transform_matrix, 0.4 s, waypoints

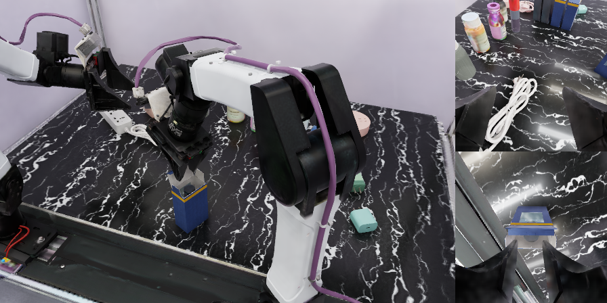R 187 -18 148, 13 40 -91, 94 -34 -2, 32. L 347 217 177, 38 -92 -10, -92 -39 3, 86. Camera -305 -324 651, 72 31 -63, 40 -92 0
right matrix: 0.312 0.942 0.126 0.187 0.854 -0.336 0.397 -0.018 0.416 -0.016 -0.909 0.148; gripper: 0.032
left matrix: 0.065 -0.922 0.383 0.347 -0.077 -0.387 -0.919 0.217 0.995 0.030 -0.096 0.177; gripper: 0.086

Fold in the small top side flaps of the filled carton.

right matrix: 0.311 0.942 0.128 0.185 0.866 -0.336 0.370 -0.023 0.392 -0.004 -0.920 0.151; gripper: 0.031
left matrix: 0.067 -0.922 0.382 0.347 -0.077 -0.387 -0.919 0.217 0.995 0.032 -0.096 0.177
